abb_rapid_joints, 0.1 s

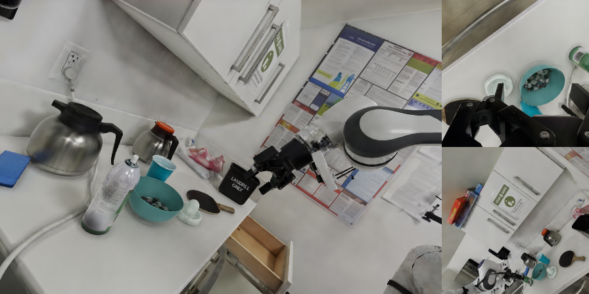R joints 13 -33 11 -160 20 143 14, 376 179 258, 23 22 -95, 8 97 24, 88. Camera 68 667 380, 70 -70 -14, -53 -65 54
MoveAbsJ [13.1,-33.2,10.8,-159.7,19.9,142.7,13.9], vmax, fine, tool0;
g_MoveTo 87.6;

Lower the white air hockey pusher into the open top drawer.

MoveAbsJ [11.6,-28.8,11.4,-157.9,19.0,144.7,15.3], vmax, fine, tool0;
g_MoveTo 86.7;
